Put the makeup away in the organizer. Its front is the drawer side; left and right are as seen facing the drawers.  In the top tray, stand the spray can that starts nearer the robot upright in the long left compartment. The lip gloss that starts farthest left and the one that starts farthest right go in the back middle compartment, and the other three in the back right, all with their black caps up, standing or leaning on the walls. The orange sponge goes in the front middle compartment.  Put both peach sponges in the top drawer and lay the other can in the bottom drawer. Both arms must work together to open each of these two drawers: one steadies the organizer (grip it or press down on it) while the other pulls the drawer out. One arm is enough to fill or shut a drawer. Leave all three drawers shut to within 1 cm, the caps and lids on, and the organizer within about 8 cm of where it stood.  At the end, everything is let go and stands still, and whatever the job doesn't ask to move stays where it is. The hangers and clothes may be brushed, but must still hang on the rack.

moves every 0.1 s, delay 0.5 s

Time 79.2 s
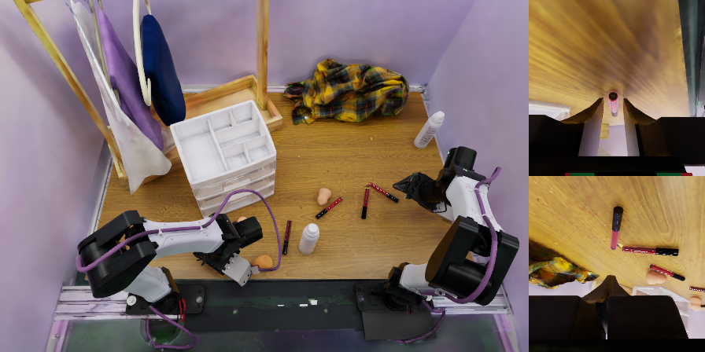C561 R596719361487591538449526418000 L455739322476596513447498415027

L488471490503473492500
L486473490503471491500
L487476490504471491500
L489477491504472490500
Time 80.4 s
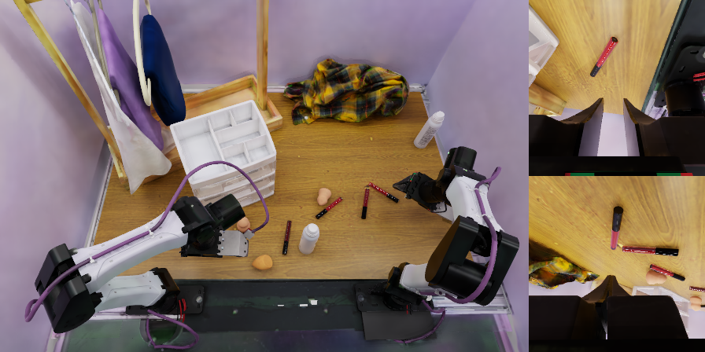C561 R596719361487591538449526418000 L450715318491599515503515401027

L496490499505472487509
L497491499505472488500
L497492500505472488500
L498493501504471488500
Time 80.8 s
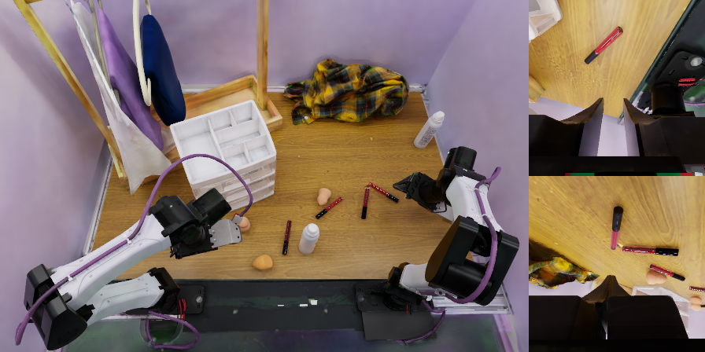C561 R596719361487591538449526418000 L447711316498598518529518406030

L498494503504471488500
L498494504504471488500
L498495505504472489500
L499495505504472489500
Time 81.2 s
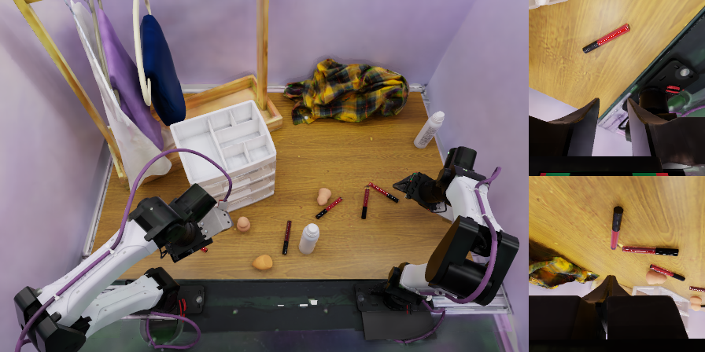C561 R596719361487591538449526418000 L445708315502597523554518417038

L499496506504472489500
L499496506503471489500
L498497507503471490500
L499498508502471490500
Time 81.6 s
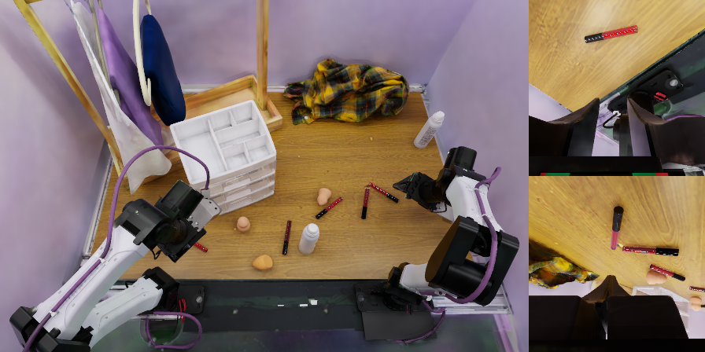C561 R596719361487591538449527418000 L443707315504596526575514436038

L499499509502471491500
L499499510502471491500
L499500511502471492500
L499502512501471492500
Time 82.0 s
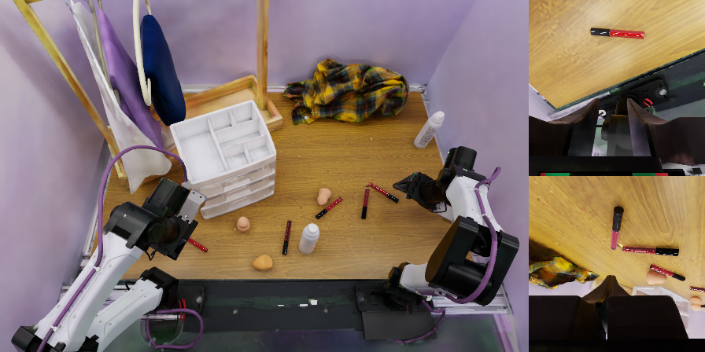C561 R596719361487591538449527418000 L441706315504596529591508459038

L499503514500471492500
L499504516500471492500
L499505517500471492500
L499506519500471493500
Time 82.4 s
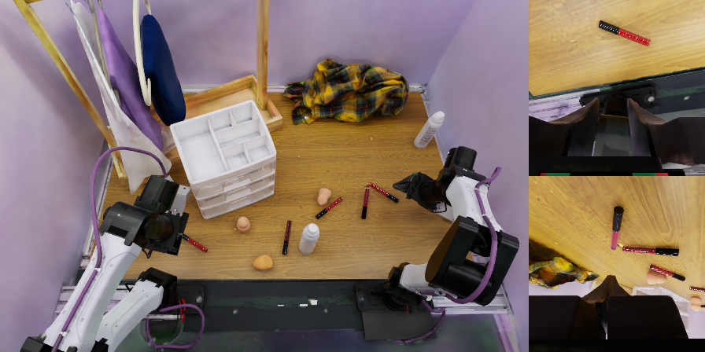C561 R596719361487591538449527418000 L439707315502596528599502485038

L499508521500471493500
L499510522499471493500
R502503500497502500500 L499512524498471493500
R504506499494503501500 L499514524498470494500
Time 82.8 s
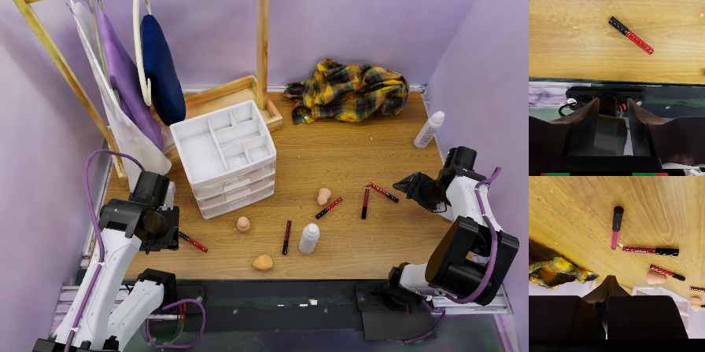C561 R596719361487591538449527418000 L437708316500597524599497512038

R506509501491505501500 L499517525498471494500
R509513502487507501500 L499519526497471495500
R509516501485507502539 L499524526496472496500
R509518500483508502539 L500527525495472496500
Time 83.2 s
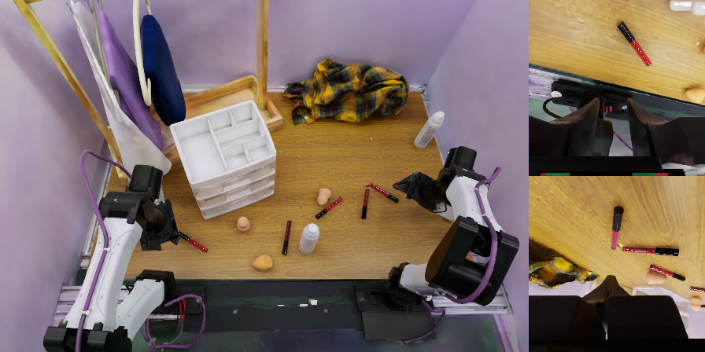C561 R596719361487591538449527418000 L436710319499598518592494538038

R507517498484507502532 L501528523496475497500
R505515496485507502500 L502527520497478498500
R503513494487506502500 L502525516498482498500
R503512492488505502500 L502522513499485499500
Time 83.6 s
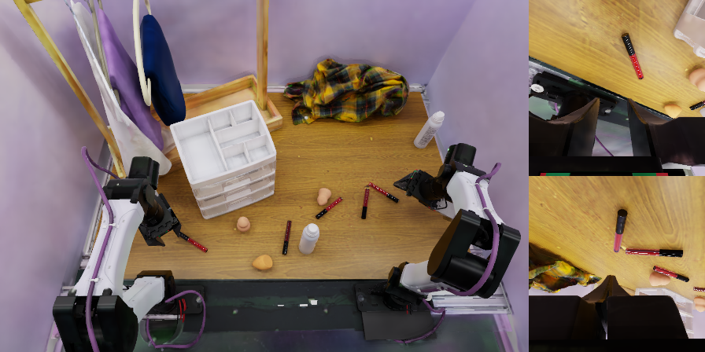C561 R597720364487593534446522419006 L436714324499600509579495561038

R502510492490504502500 L501518510500488499500
R501510492491504501500 L501516508500490500500
R501509493492504501500 L501516506499491500500
R501509493491503501500 L501517504498492500500
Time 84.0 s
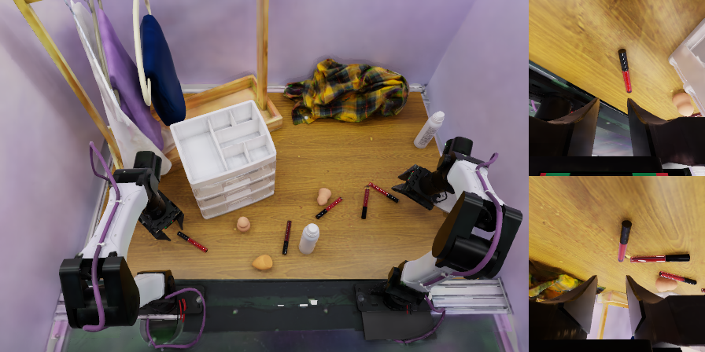C561 R599723366488596526442514420038 L436720330499600503565498576038

R501509493491503501500 L501518503498493500500
R501509493491503501500 L501517502498493500500
R500508493492503501500 L500514501499495500500
R500507492493502502500 L500511500499496500500
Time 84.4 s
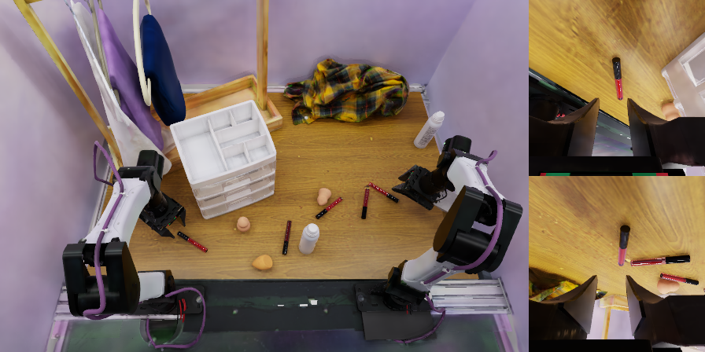C561 R600725366488597523440511421038 L437723332500600502559499581038

R500507492493502502500 L499509499
R500506492494502502500 L500509498
R500506492494502501500 L500508498
R500505493495502501500 L500508498
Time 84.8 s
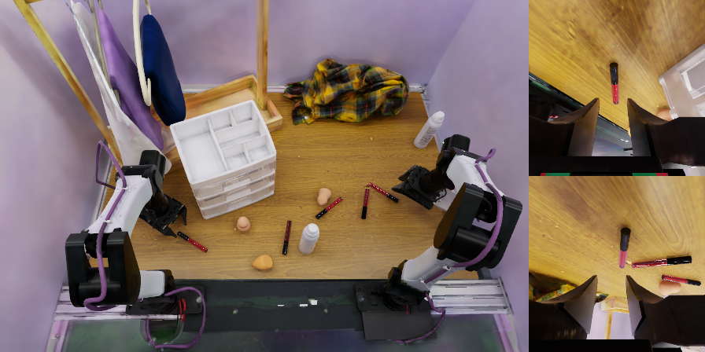C561 R600726366489597520439509421038 L437726334500600499554501584038

R501503494496501501500 L499507498
R501502497 L499505499
L500502500
hold
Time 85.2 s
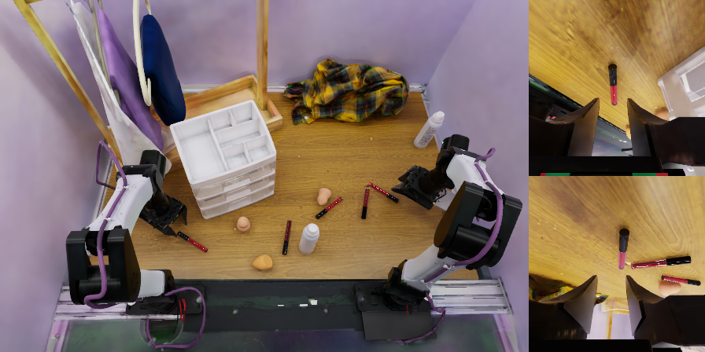C561 R600726366488598518439507421038 L437726334500600499553501585038

hold
hold
hold
R504504497496501495500
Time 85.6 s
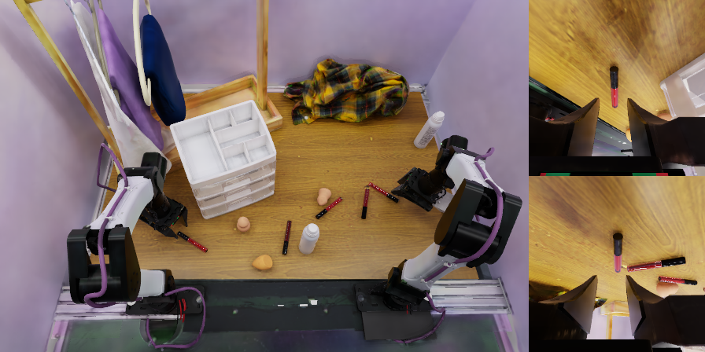C561 R600727364487598515438504421038 L437728333500600499553501585038

R507508493492503490500
R507512492489503486500
R504515493487501484500
R501517496488500486500
R502518498490500488500
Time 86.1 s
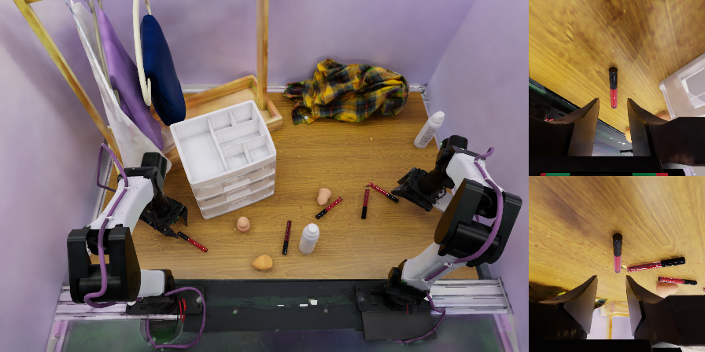C561 R600727364488598514438504421038 L437728334500600499552501585038

R503519498493501491500
R504518498496501494500
R503517499498501496500
R502517499500501497500
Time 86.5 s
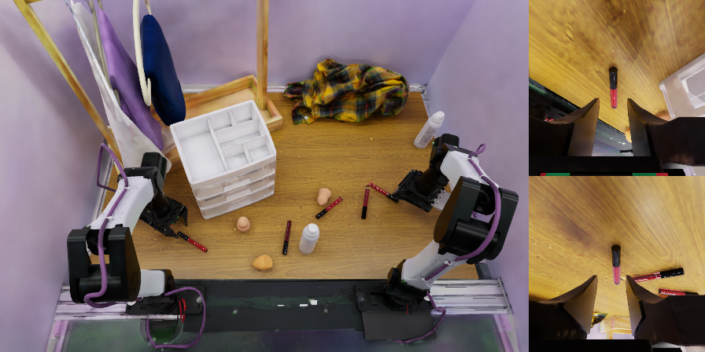C561 R601731363500600504439503421038 L437728334500600499552501585038

R500517497
R498517494498500499500
R498515494
R498512494
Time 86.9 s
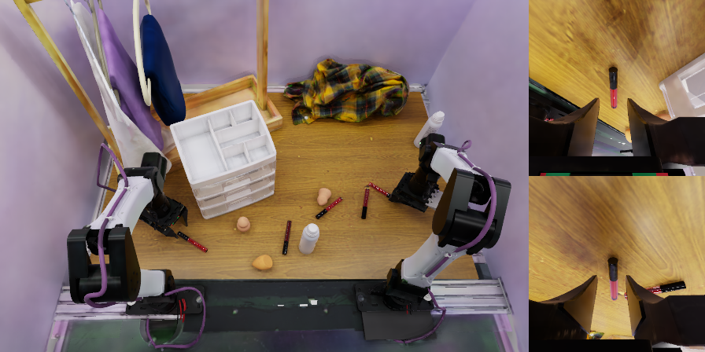C561 R601736362506600497439501421038 L437728334500600499552501585038

R498509495
R498507495
R498507495499500499461
R498507495499500499461
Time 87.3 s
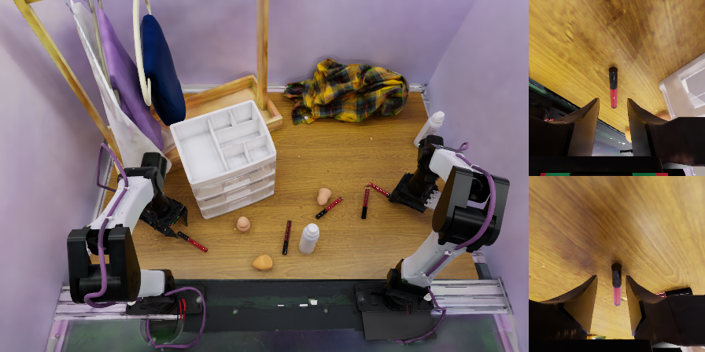C561 R602738363506600497438502422038 L437728334500600499552501585038

R498506495499500499474
R498505495499500499488
R498505495499500499488
R498505495499500499488
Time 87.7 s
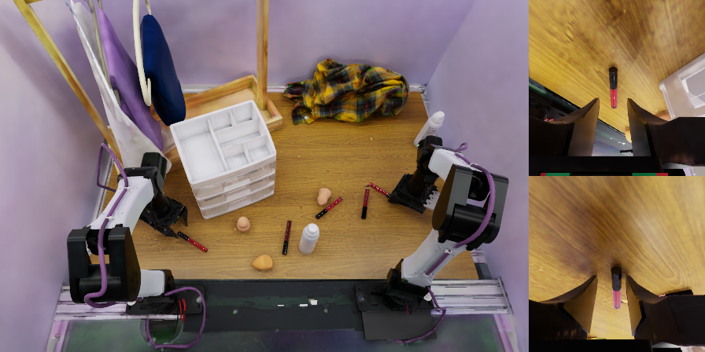C561 R602739363506600497438502422026 L437728333500600499552501585038

R497498491497499500490
R496492487495499501490
R495479489496496501490
R495466491498494500490
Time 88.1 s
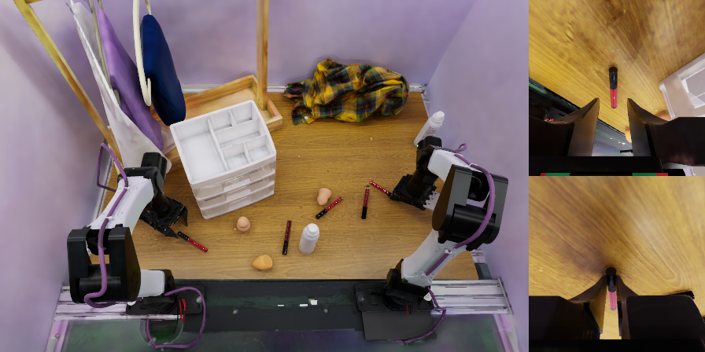C561 R602739363507600497438502422012 L437728333500600499552501585038

R492454497502488498490
R491445507508483496490
R486445511511477495490
R483449509511474495490
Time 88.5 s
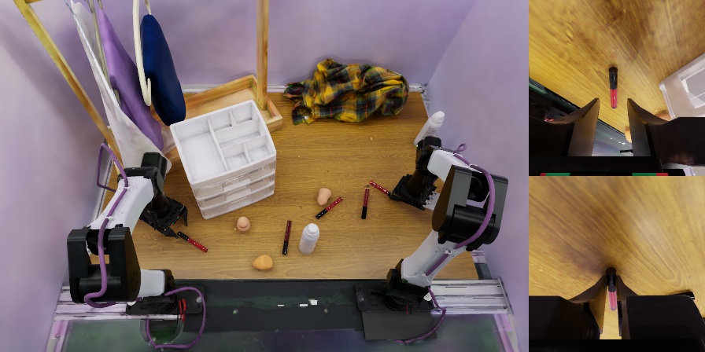C561 R601739362507600497438502422012 L437728333500600499552501585038

R481454508510472494490
R480455509511471494490
R479455510512471493490
R479455511513471493490
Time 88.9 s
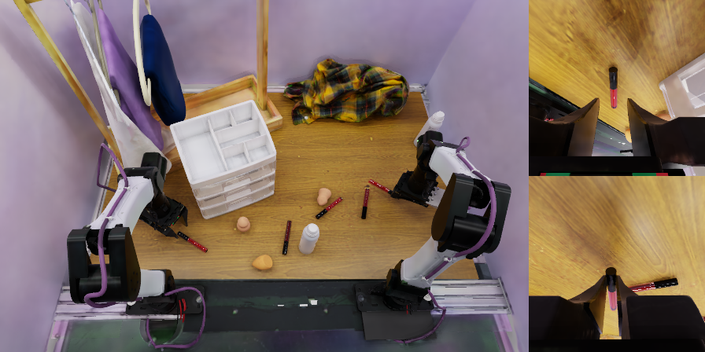C561 R598728362510599501447506416012 L437728333500600499552501585038

R478456512513471493490
R477456513513471493490
R476457514514471493490
R475457514514471493490
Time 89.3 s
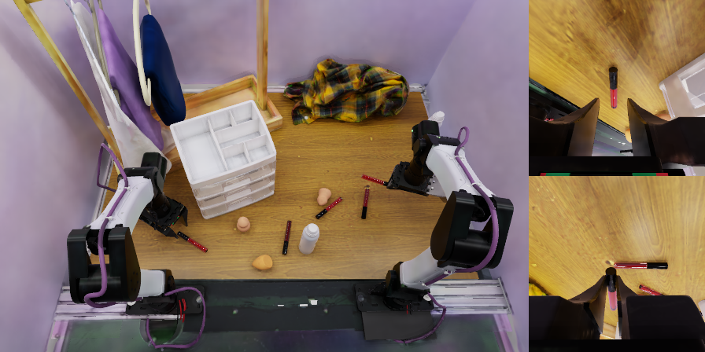C561 R592718364513598513470516406012 L437728333500600499552501585038

R474457514515471493490
R473455516516471493490
R472455516517471493490
R471454517518471493490
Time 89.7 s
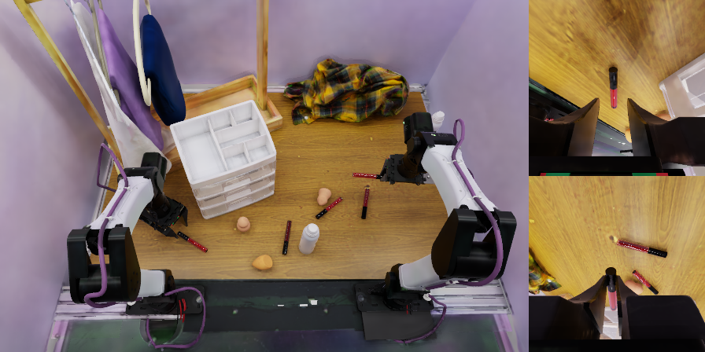C561 R584710367512596525496526404012 L437728333500600499552501585038

R470453519519471494490
R469452520520471494490
R467452520521471495490
R465451519521471495490
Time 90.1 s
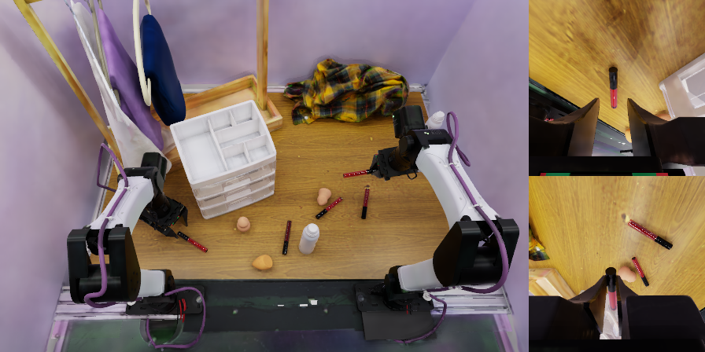C561 R575702368509593536523533408012 L437728333500600499552501585038

R463450519521470496490
R462449519521470497490
R460449519521470497490
R458452517520470497490
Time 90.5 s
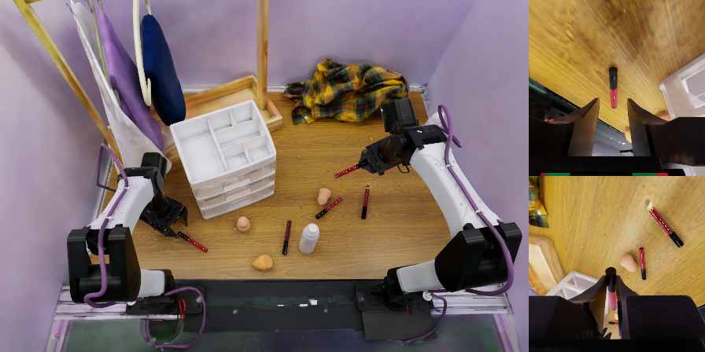C561 R566695371503589546547540421012 L437728333500600499552501585038

R456455516520470497490
R456457516520470497490
R456457516520470497490
R455455516520469498490
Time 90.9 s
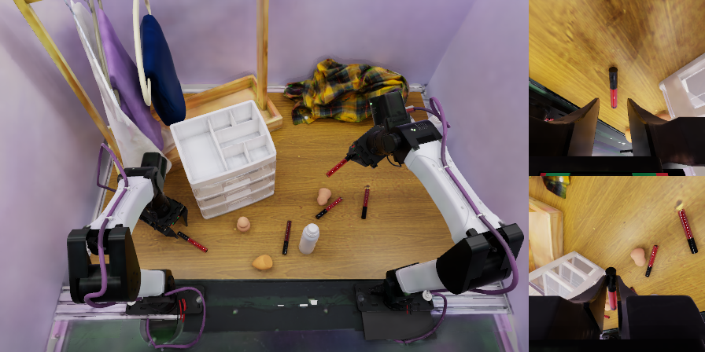C561 R556687373493582556567545442012 L437728333500600499552501585038

R453454516521469498490
R453454514521469498490
R452455512522469498490
R452454512522469499490
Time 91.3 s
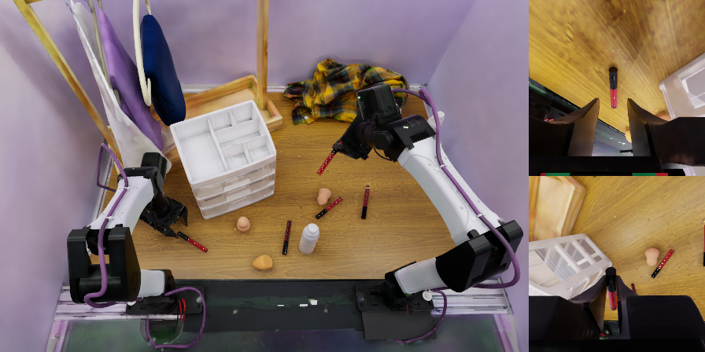C561 R544680374482577561582546466012 L437728333500600499552501585038

R453455512522470499490
R452454511523470499490
R452455510523469499490
R452455509523469500490
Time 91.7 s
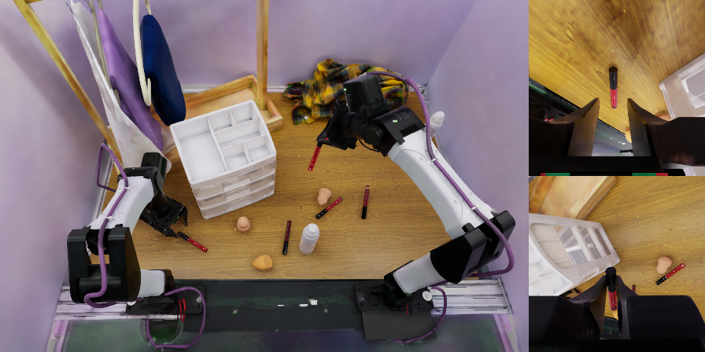C561 R532673376469571563589544494012 L437728333500600499552501585038

R453456509523469500490
R453457508524470501490
R453458506524470501490
R453458506524470501490
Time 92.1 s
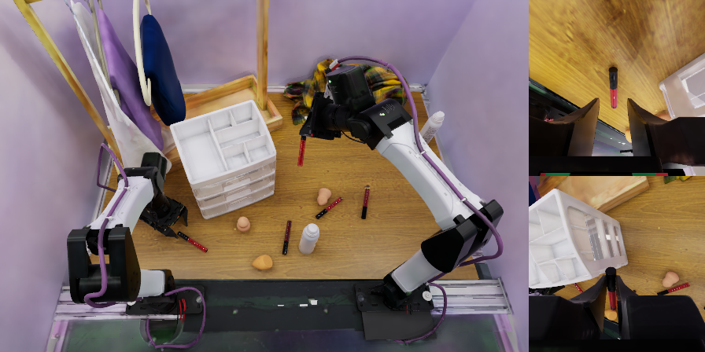C561 R520667378456566561589539522012 L437728333500600499552501585038

R454457506524470502490
R456458506524470502490
R459463503523471502490
R463466501522473502490
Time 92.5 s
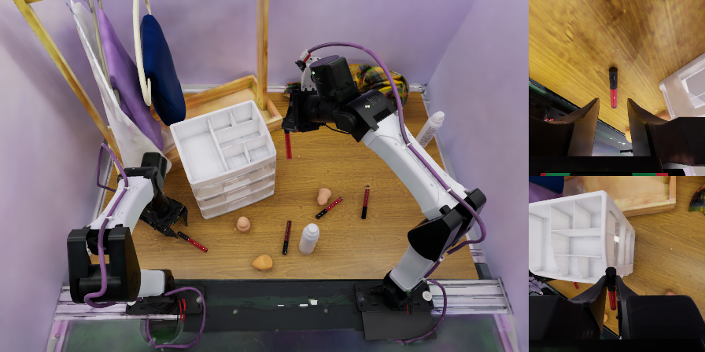C561 R508663379444560556582531548012 L437728333500600499552501585038

R471471498519477502490
R476473497517479503490
R480473497516481503490
R481472497515482504490
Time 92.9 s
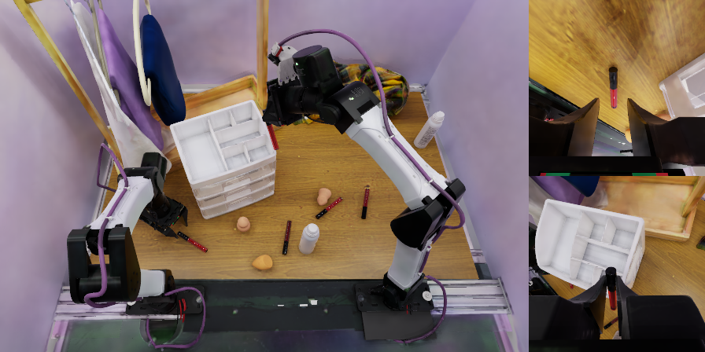C561 R496657382432553550568521570012 L437728333500600499552501585038

R482473497514484504490
R484475496512485504490
R485476496511487504490
R485476497511487505490
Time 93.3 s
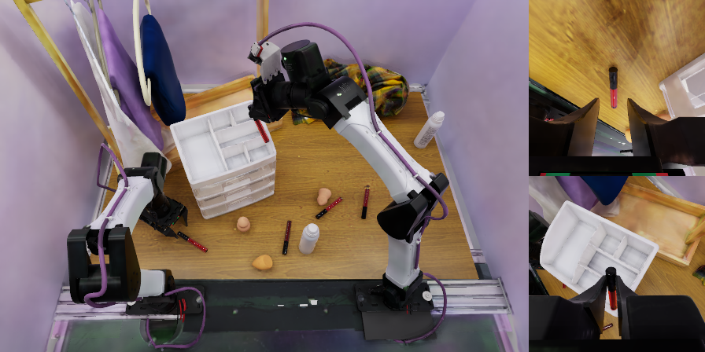C561 R489655382425550544556511582012 L437728333500600499552501585038

R486476497511488505490
R488477496510489505490
R491477496509491505490
R493477495508492505490
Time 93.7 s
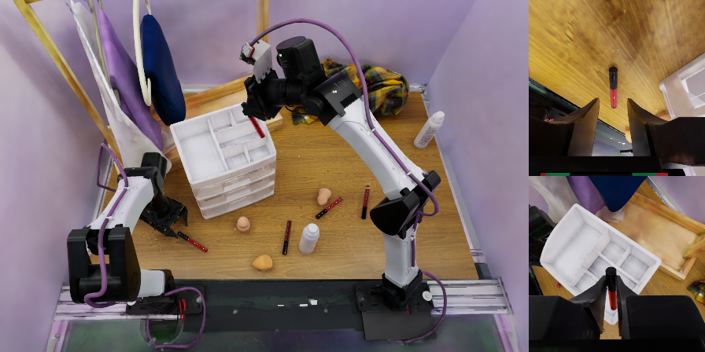C561 R486654383421547540548506588012 L437728333500600499552501585038

R494477495507493505490
R494477496507494505490
R494478496507494505490
R495481496506495505490
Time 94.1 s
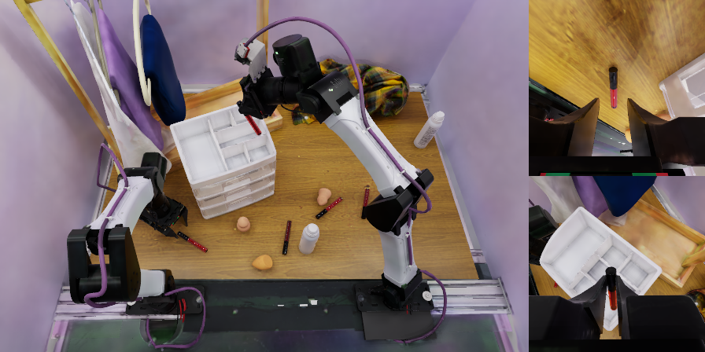C561 R483653383419546537543503590012 L437728333500600499552501585038

R496487497504496504490
R498489499503498503490
R499490501503500503490
R500491501502501502490
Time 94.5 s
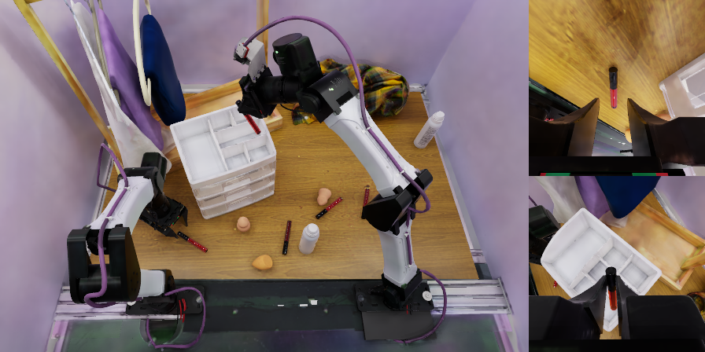C561 R483651383418544536541501591012 L437728333500600499552501585038

R501493501
R501495500
R502496500
R502497500
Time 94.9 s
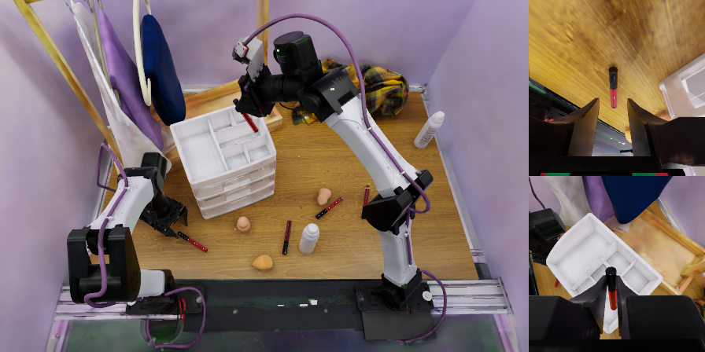C561 R482650382416542534537500593012 L437728333500600499552501585038

R502497500
R502497500
R502497500
R502497500
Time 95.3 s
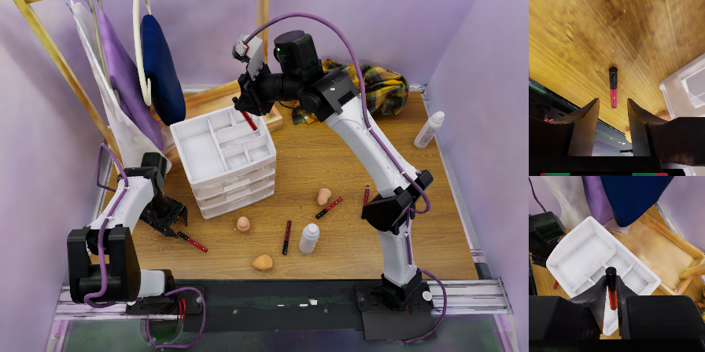C561 R481649382415541534537499593012 L437728333500600499552501585038

R502497500
R502497500
R501499499
hold
R501501499
R501502499
R501502499
R500502499
R500502499
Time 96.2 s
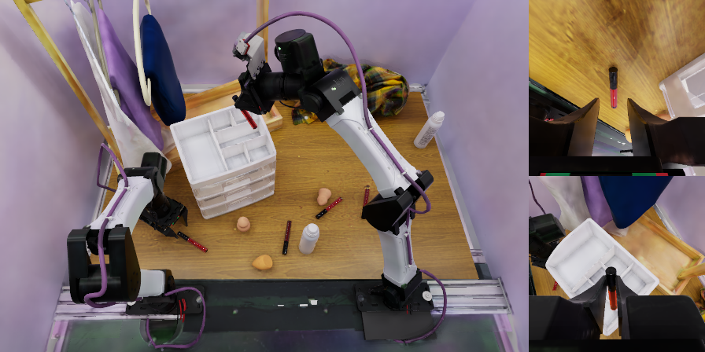C561 R482648382415540535538498593012 L437728333500600499552501585038

R500503499
R500504499
R492496505502501503490 L500505503502501500500
R484489510504503507490 L500509507503502500500
R471485516507505511490 L500517505503502500500
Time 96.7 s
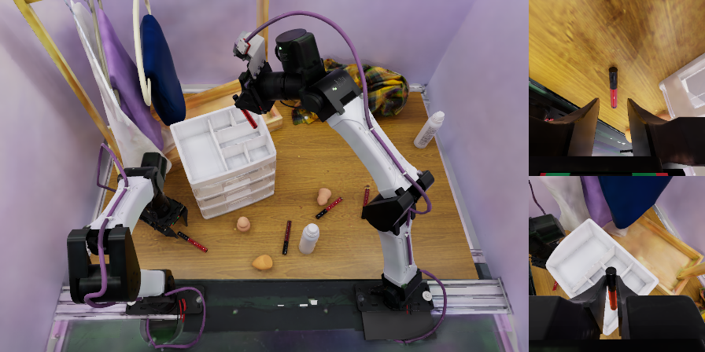C561 R482647382415540536538498592012 L437728333500600499552501585038

R460482521510505514490 L500523503502503500500
R465488521508504512490 L500521501
R461499527508504511490 L500521502
R458508531507505511490 L500520503
R460518530507505510490 L499522502
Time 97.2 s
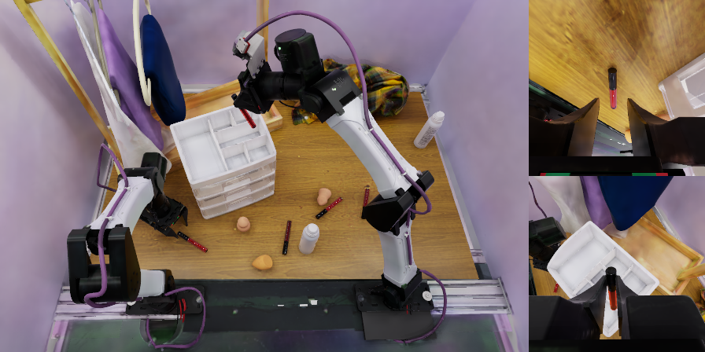C561 R480645382415536537540498592012 L437729334500600501552499585038

R462526526506503509490 L499522500499502500500
R473538520503502506490 L499519500
R483541517502502504490 L500516499499502500500
R492541513502502503490 L500512499
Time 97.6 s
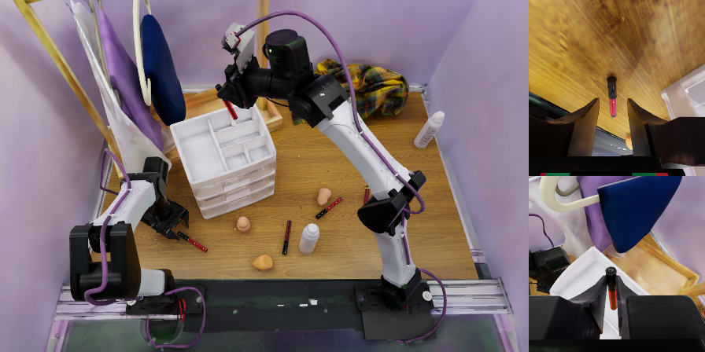C561 R470640385412523542542496591012 L437734334500600501553499585038

R497533507503502503490 L500509499
R501518504505502505490 L500507500
R501508503505502505490 L500507499
R501501504505501505490 L500507498498501500461
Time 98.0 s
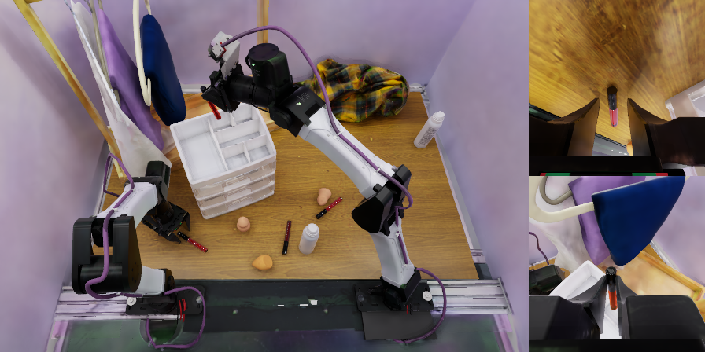C561 R461652390412520543543496590012 L437738333500600500554500584038

R500504504503501503490 L500507498498501500461
R500504504502501502490 L500506498499501500473
R500505503 L500505498499501500488
R501505503501501501522 L500505498499501500488
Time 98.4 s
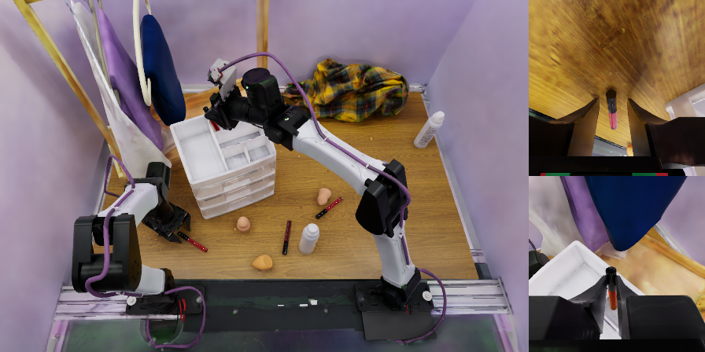C561 R461666390413522544544497590012 L437739334500600501554499584038

R501505503501501500522 L500505498499500500488
R501505503501501500520 L500505498
R501503503 L500505498
R501503502 L500505498
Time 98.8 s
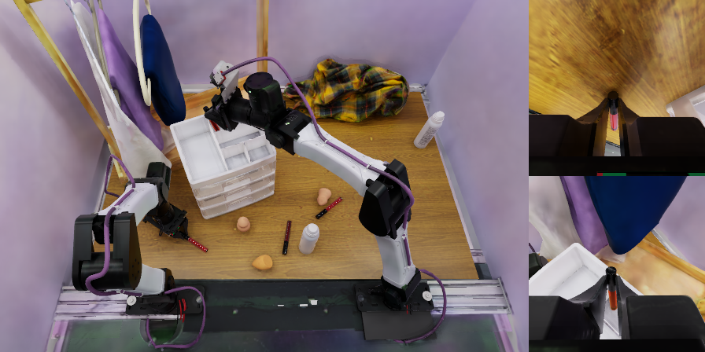C561 R461666390412519544544497590012 L437739334500600500554500584012

R501502502 L500505498
L500505498
R501498501 L500497493497500500490
R501498501 L500490488494500500490
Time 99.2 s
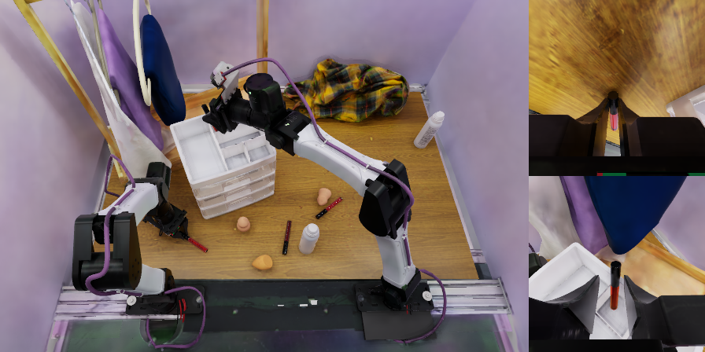C561 R461667391412519544545496589033 L437740334500600500554500584012

R505496498500499499500 L500478490496501500490
R509495494499499498500 L499465493499502500490
R518489488499498495500 L497454499506503500490
R526486483500496492500 L494448504512503501490
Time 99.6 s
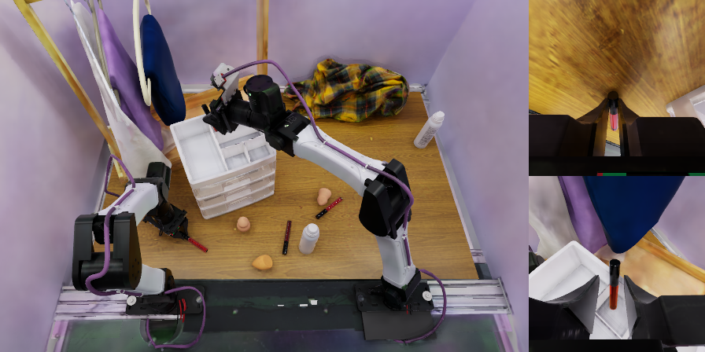C561 R461668391413519545545496589033 L437740334500600500554500584012

R535489480501494487500 L493451500514504502490
R542496477503492483500 L493455496513503503490
R537508482501492483500 L494465496510503503490
R538521481501491480500 L495466499510503504490
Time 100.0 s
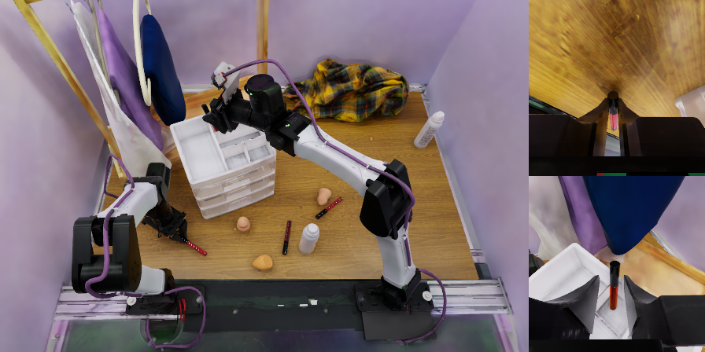C561 R462665390412517545545496589033 L437734331500600498556502583012

R537529480501489478500 L494466501510503505490
R535535480500489477500 L494467502511502506490
R539534479500489477500 L496463504512503507490
R541532477501489477500 L497462504513503508490
